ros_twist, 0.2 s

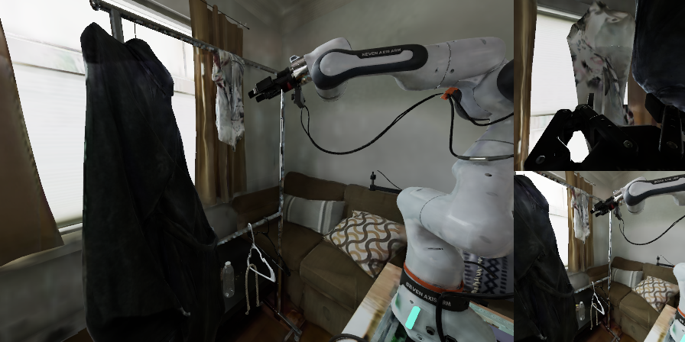R 547 211 1018, 80 48 -37, -52 86 0, 74. Camera -32 646 862, 78 -60 -19, -61 -79 0

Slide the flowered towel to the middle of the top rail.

twist: {linear: {x: -0.040, y: -0.023, z: 0.023}, angular: {x: 0.00, y: 0.00, z: 0.00}}
gripper: {position: 0.080}
